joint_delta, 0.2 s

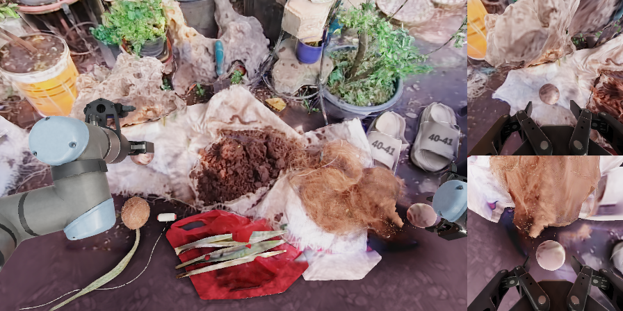R joints -117 -92 -131 -47 98 -92, 315 -567 56, 6 12 -99, 91 -42 0, 88. L joints -77 -86 -131 -28 85 11, 508 255 148, 42 0 -91, 1 -100 0, 83. Camera 169 4 761, 45 -4 -89, -5 -100 2

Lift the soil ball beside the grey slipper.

R503494496510500503500 L500500500500500500499
